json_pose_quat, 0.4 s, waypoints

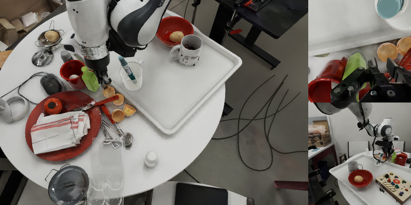R 794 -22 66, 11 0 -99, 16 99 2, 27. Camera 920 393 684, -31 -34 -89, -75 66 0
{"arm": {"position": [0.794, -0.022, 0.066], "rotation": [0.054, 0.083, 0.995, 0.007], "gripper": 0.027}}

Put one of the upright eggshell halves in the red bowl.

{"arm": {"position": [0.798, -0.023, 0.032], "rotation": [0.073, 0.082, 0.994, 0.006], "gripper": 0.026}}
